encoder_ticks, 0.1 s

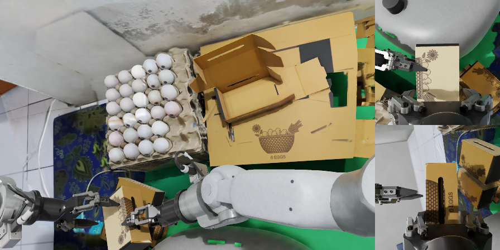R joints 11 73 -96 91 150 -22 -19, 207 220 295, -35 88 -33, -7 -37 -93, 61. L joints -42 9 98 -123 13 -31 58, 225 287 322, -7 -37 -93, -57 78 -26, 96. Camera 317 -200 974, 18 40 -90, 9 -92 -39
2175,2875,951,3083,3757,1798,1834,61,1571,2148,3168,649,2196,1694,2711,96

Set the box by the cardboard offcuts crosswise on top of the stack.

2175,2875,951,3083,3757,1798,1834,56,1575,2136,3177,656,2202,1700,2698,97
